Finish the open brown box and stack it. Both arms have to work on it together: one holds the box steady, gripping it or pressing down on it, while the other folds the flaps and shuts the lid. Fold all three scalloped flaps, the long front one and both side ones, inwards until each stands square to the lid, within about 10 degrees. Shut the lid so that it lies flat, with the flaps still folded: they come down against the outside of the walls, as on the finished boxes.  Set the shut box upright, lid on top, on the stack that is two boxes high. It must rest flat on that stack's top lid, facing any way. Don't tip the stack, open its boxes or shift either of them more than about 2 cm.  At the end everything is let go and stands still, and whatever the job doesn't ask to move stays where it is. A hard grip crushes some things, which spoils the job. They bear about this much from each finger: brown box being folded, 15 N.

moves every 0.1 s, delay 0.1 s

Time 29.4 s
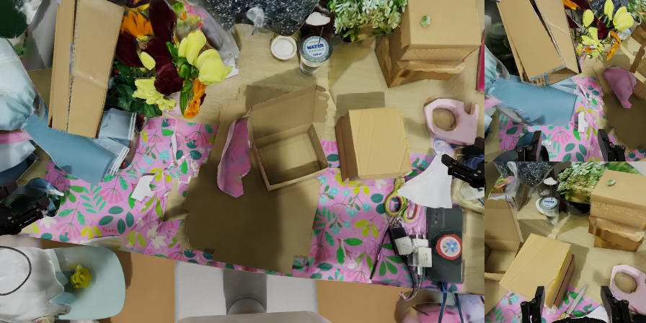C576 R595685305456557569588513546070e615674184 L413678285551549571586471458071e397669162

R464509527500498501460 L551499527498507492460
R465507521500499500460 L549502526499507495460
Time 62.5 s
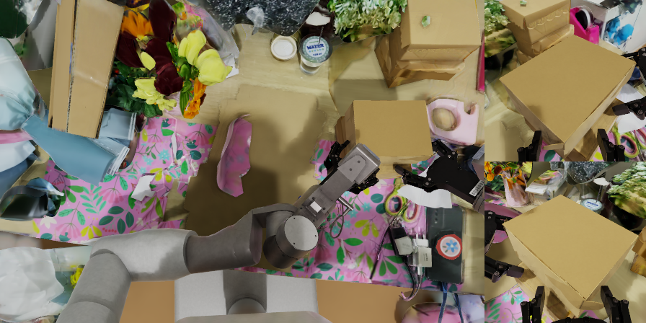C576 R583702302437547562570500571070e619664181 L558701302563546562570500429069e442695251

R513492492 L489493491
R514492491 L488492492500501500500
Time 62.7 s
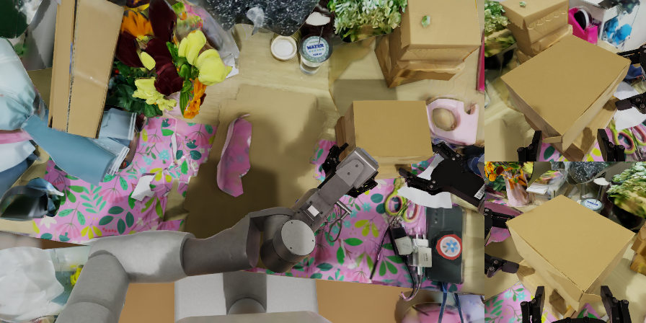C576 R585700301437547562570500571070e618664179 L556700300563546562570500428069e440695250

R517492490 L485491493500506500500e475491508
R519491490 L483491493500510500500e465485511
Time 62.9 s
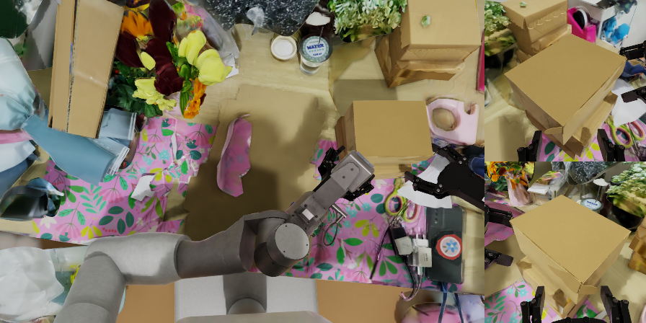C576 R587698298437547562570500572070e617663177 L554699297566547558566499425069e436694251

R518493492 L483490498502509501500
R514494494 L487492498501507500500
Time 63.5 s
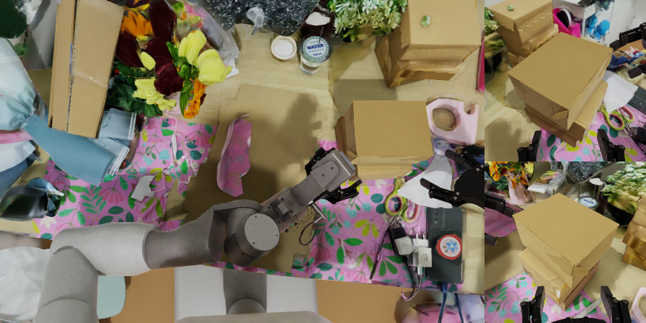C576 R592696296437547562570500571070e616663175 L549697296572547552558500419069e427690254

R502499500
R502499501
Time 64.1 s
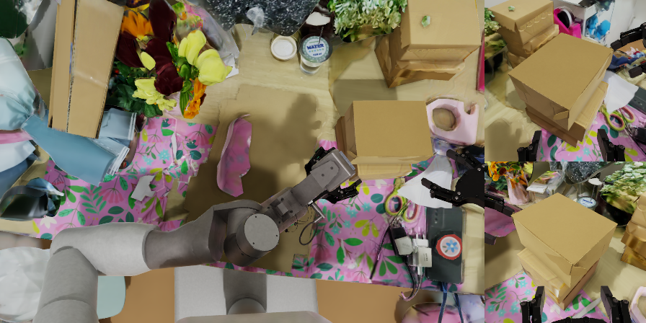C576 R592696296437547562571500571070e616663175 L549696296572547552558501419069e427690254

hold
hold
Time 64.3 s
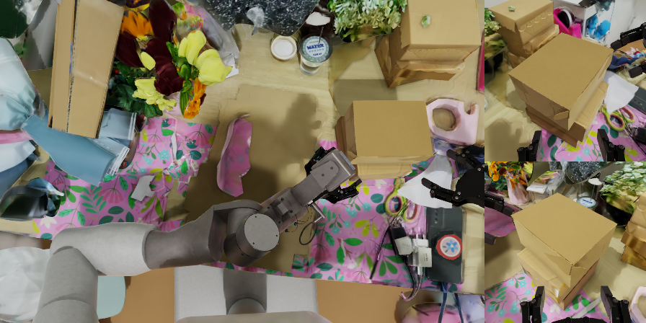C576 R592696296437547562571500571070e616663175 L549696296572547552558501419069e427690254

hold
hold
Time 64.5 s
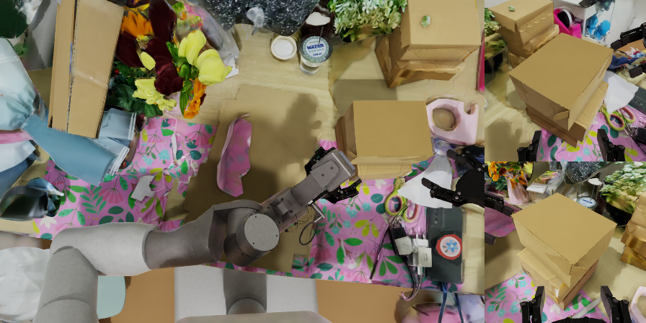C576 R592696296437547562571500571070e616663175 L549696296572547552558501419069e427690254

hold
hold
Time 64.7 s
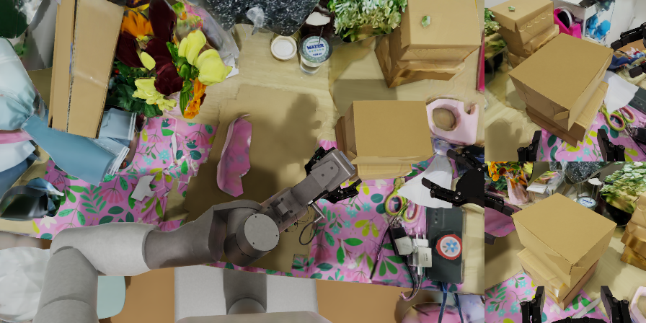C576 R592696296437547562571500571070e616663175 L549696296572547552558501419069e427690254

done
